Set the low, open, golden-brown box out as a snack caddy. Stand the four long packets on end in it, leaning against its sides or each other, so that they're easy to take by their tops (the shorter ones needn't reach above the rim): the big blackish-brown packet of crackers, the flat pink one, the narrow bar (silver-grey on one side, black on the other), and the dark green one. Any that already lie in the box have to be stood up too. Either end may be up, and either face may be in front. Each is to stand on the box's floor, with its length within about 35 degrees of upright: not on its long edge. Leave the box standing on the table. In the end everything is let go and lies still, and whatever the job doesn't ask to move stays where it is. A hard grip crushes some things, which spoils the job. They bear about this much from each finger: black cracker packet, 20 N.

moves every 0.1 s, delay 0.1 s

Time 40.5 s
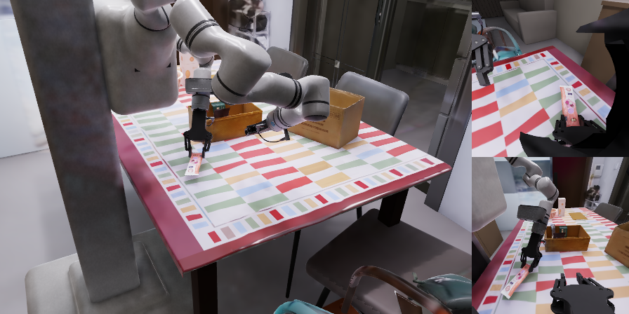C530 R515622498465557574591500542029e502553411 L473645504495577436400499507034e436565586

L512456535511513498500
L520457538513516497500
L522461540514516497500
L526463541515516495500
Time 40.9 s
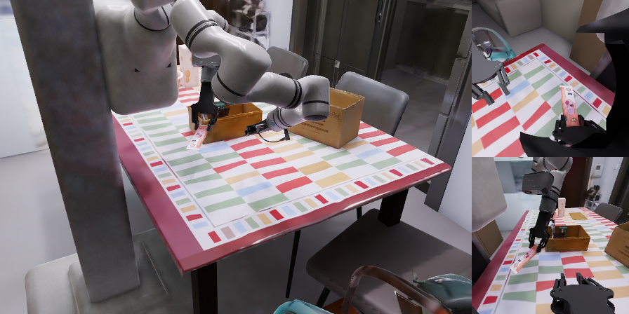C530 R515622498465557574591500542029e502553411 L478627517486586450403500526034e448550592

L526464542515516494500
L526465542515515493500
L527465542515515492500e517466493
L526467542516515490500e513469494
